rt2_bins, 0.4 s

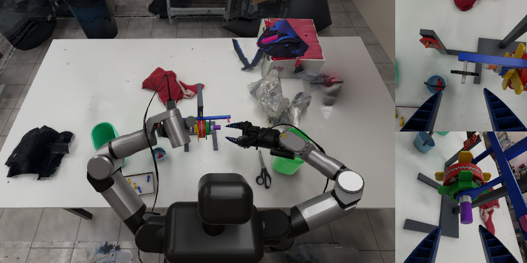R 454 -100 171, 41 82 -40, 67 3 74, 50. L 419 148 258, 50 11 -86, 21 -98 0, 59. Camera -125 43 1157, 51 0 -86, -1 -100 -1

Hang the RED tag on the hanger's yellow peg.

0 128 128 128 128 128 128 130 145 137 140 90 123 121 106
